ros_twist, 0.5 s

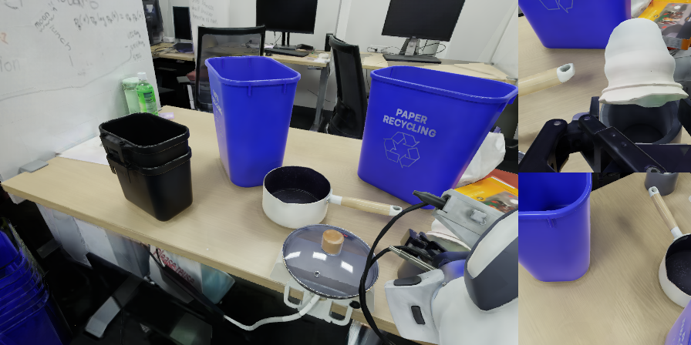R 313 75 105, 34 -83 -43, -94 -29 -18, 75. Camera 265 527 459, 65 -54 -54, -62 -78 3

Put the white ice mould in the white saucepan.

twist: {linear: {x: 0.017, y: -0.011, z: 0.026}, angular: {x: 0.24, y: 0.29, z: 0.11}}
gripper: {position: 0.065}
